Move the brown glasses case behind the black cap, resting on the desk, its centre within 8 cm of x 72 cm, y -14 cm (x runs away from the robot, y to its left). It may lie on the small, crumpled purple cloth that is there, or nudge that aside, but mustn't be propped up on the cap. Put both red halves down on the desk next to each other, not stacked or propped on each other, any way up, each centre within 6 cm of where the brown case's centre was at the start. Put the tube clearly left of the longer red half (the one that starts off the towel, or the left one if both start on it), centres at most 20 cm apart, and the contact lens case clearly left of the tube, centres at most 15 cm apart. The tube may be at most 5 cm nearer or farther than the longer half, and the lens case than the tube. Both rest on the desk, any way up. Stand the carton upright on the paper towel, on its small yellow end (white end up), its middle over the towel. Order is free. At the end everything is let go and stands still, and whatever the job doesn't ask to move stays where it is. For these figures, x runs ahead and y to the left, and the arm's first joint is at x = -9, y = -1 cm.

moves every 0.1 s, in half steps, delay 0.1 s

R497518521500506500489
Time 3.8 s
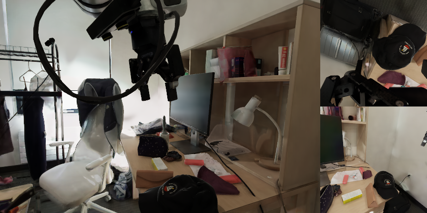C507 R500511339517598505435507576089e372427310

R494536543502512500489
R491554566502516500492
R492564578503520497500
R492568584503522497500
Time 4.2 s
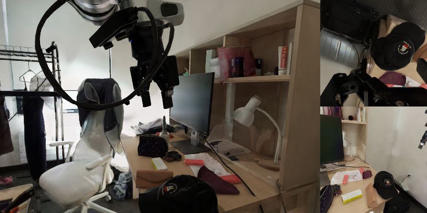C507 R498515344516599504439507579078e373427311

R496550559503516497500
R496548559503516497500
R496548561505518497500
R495554571505522497500
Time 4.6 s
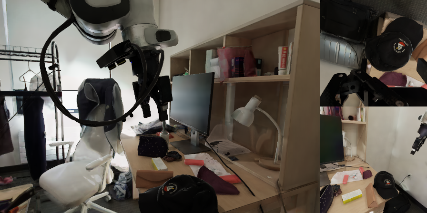C507 R497524354517598503446507584078e377426314

R494544559504516499500
R492548562504516499500
R495552563505518497500
R493558572505522497500
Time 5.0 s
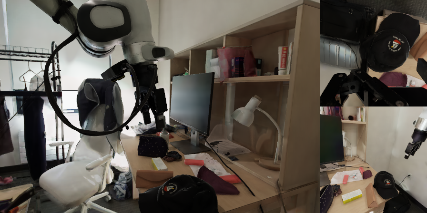C507 R496531362518598503453506588078e380426317

R493548557504518499500
R494550561504518499500
R497552563503518497500
R497558571503520497500
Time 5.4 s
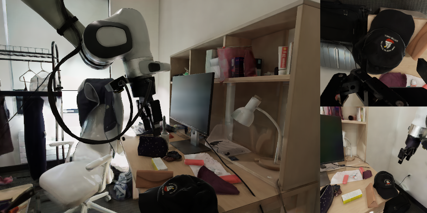C507 R495538371519598503461505592078e385426321

R495546557503516497500
R495550557501516498500
R498552558501518496500
R500556566501520496500
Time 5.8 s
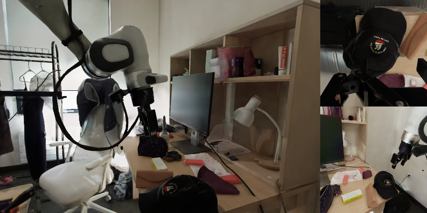C507 R493546380519598503469503595078e390427326

R501546555501514496500
R502548559501514498500
R505548563501516496500
R505554573501520496500
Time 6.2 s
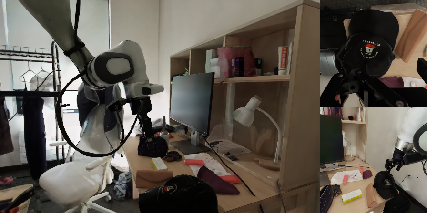C507 R491553388520598502476502597078e395428331

R507544562501516498500
R508548566501516498500
R508550568501516498500
R508556576501518496500
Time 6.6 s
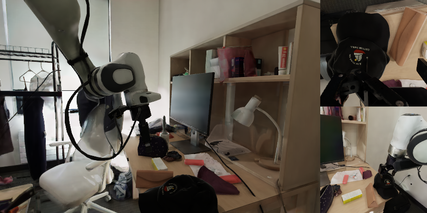C507 R489560397520598501485502599078e402430336

R507546562501514498500
R507548564501514498500
R508544560501514498500
R510542559501514496500
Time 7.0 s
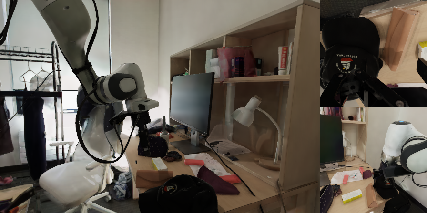C507 R488568405520598500492501600078e408433342

R509540555501514496500
R509532545501510496500
R513526536501508496500
R513520530501508496500
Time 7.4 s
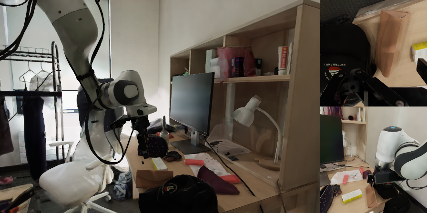C507 R487573412521598499498501600078e412436347

R514516525501506496500
R514514523501506496500
R513514521
R511514520501504496500
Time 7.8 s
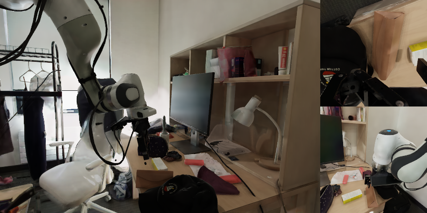C507 R487576415521598499502500600078e413438349

R511514520500504498500
R512512516
R514508513
R513504509
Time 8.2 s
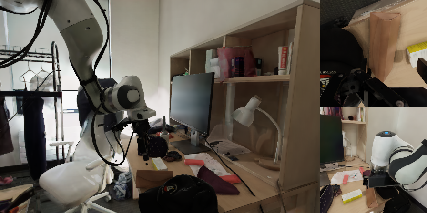C507 R487578417521598499503500600078e415439351

R510502506
R509500504
R509500504
R507500504
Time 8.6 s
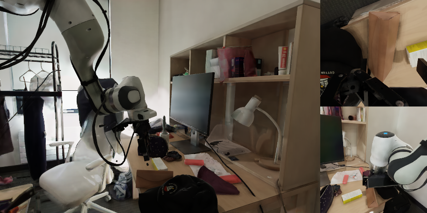C507 R488578418521598499503500600078e415440352

R507500502
hold
hold
hold
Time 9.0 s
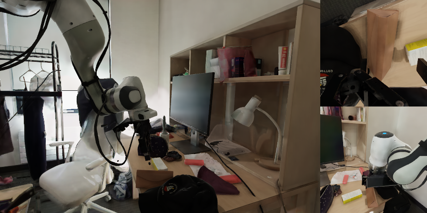C507 R489578419522598499504500600078e416440352

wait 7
R506524499
R512552497
R520580497
R527598502
R525586508
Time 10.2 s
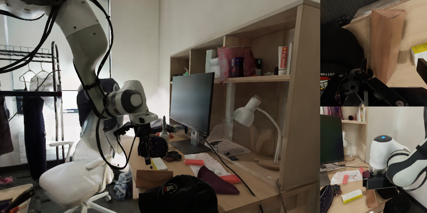C507 R490584416521598496504503600078e418443354

R528588512506500499500
R528582514505500497500
R526570514507500496500
R524566513505500497500
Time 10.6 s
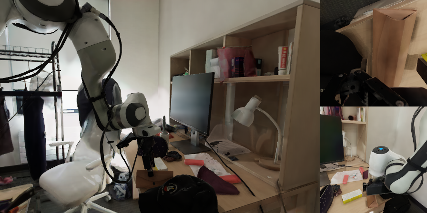C507 R493596416521598496504503600078e424450360

R522558513506500499500
R519550512506500499500
R517540512508500498500
R515534511508500498500
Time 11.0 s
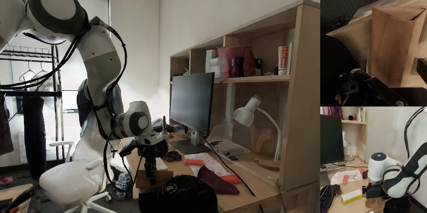C507 R495604416521598496505503600078e427455364

R513528511506498499500
R511526510505498497500
R509522510505498497500
R509518510506500499500
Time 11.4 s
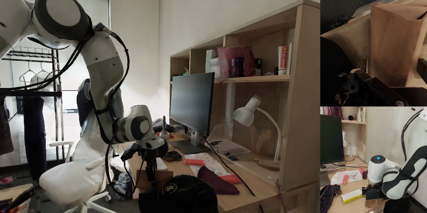C507 R496607416521598496505503600078e429458365

R506514509506500499500
R506510509506500499500
R504508509506500499500
R502504508506500499500
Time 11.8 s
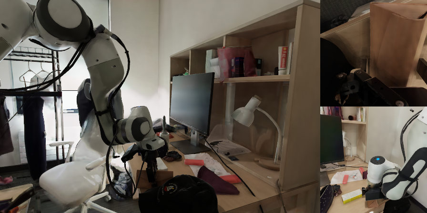C507 R496608416522598496505503600078e429459366

R502502508506500499500
R501502506506500499460
R501502506506500499460
R501502504504500499460
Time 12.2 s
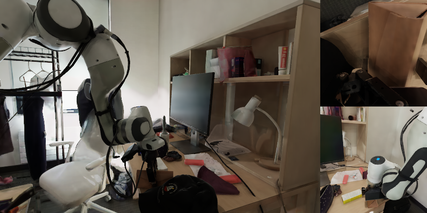C507 R497608417522597497505502600070e429459366

R501502504504500499460
R499502504504500499460
R499502502504500499460
R499502502504500499460
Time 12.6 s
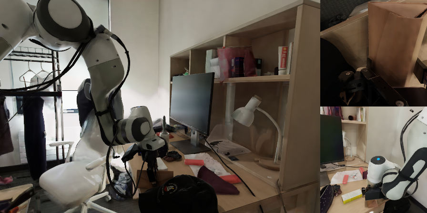C507 R497608417522597497505502600064e430459366

R496502501
R496502499
R496502499
R496502499
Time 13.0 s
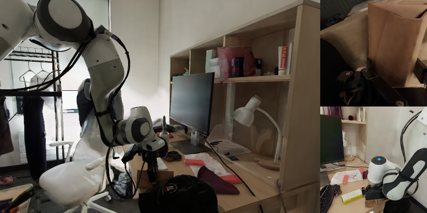C507 R497608417523597499505500600064e430459366

R496502499
R496502499
R496502499
R496502499
R496502499
R496502499
R496502499
R496502499
R496470499500496502490
R496440499500494502490
R505396497499490502490
R513358493499486502490
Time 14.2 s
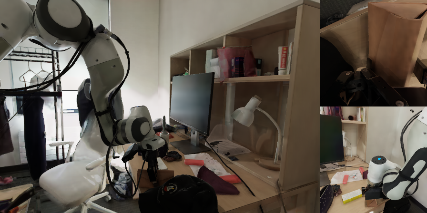C507 R498606418524597500504499600064e429458365

R536340477497484503490
R551336465495484505490
R561370456496486507490
R568408457496486507490
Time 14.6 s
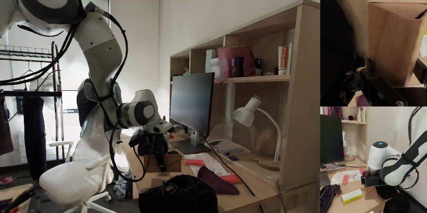C507 R506588418526597502497498600064e427450357

R572440464496486507490
R548466478496488509490
R552482485496490509490
R561492489496490509490
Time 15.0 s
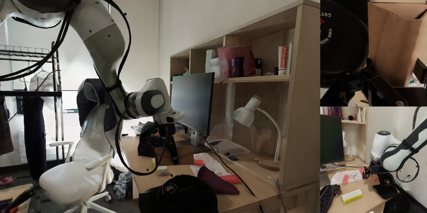C507 R517578412526597503493499600064e428448351

R578498489498488509490
R564498493498490509490
R572500491498490509490
R574498492498490509490
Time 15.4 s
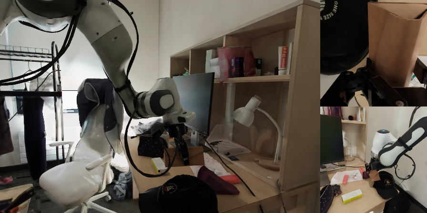C507 R528578410526597502489500599064e433451350

R584496492500488508490
R567496496500490508490
R571496495500490510490
R575498494500490510490
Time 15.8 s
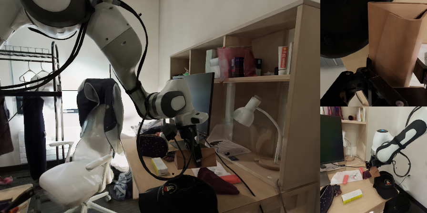C507 R539579407526597502485501599064e438456350

R585496494502488510490
R569494497502490510490
R573496497502490510490
R577496496502490510490
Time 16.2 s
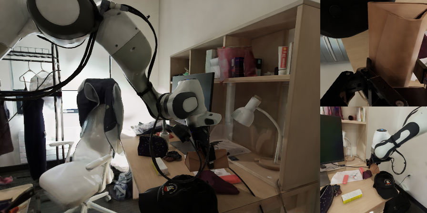C507 R550579405526597503482502598064e443463349

R587496495502488510490
R570494499504490509490
R574504498504490509490
R576512498504488509490
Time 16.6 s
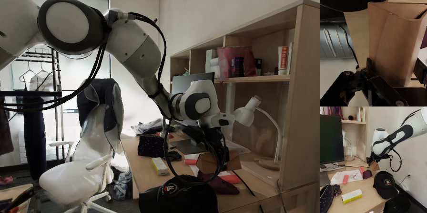C507 R561580402525597503479503598064e449471348

R582516497504486509490
R572538499506488509490
R560560500506492509490
R542558504506494509490
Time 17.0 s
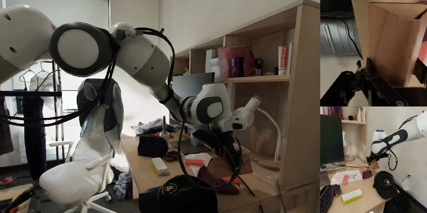C507 R571584400525597503475504597064e454482348

R525568508506496507490
R515564511508496506490
R509558510508496506490
R507548513507496504490
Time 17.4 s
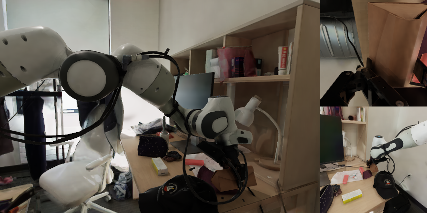C507 R574596399523597503474504597064e457494349

R508536515507496504490
R508526515507496502490
R510518514507496502490
R509512512507496502490
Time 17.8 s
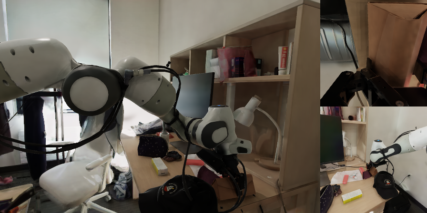C507 R574603399523597503474503597064e457500350

R509504510507496502490
R508502508507496502490
R508502508507496502490
R506502509507496502490
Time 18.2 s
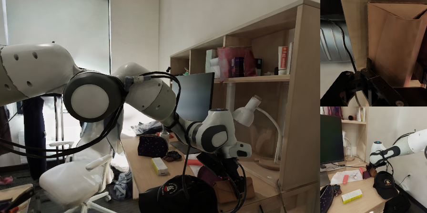C507 R575607400523597503474503596064e457504350

R506502509507496502490
R504504507507496502490
R504504507505496505490
R502504508505496505490
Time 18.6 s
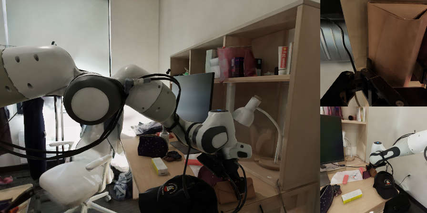C507 R575607400523597503474503596064e457506350

R501504506505496505490
R497504505505498505490
R497504503505498505490
R497504503505498505490
